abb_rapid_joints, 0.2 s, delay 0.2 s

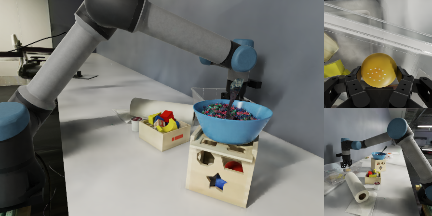R joints -192 -51 70 -108 -90 -8, 748 -27 56, 0 0 -100, -7 -100 0, 64. Camera 126 -626 350, 43 85 -31, 90 -44 5
MoveAbsJ [-192.4,-51.2,69.8,-108.2,-90.1,-8.2], vmax, fine, tool0;
g_MoveTo 63.7;

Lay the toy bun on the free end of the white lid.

MoveAbsJ [-187.6,-54.1,61.7,-97.5,-89.9,-14.6], vmax, fine, tool0;
g_MoveTo 45.0;
